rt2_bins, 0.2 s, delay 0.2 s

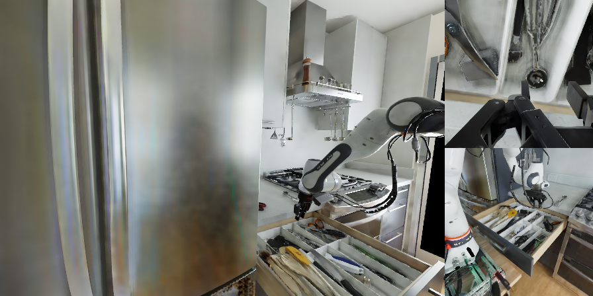R 620 -5 -18, 18 5 -98, -24 97 1, 45. Camera -52 720 450, 93 -35 -9, -35 -94 2

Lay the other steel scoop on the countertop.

0 128 128 122 128 128 128 125
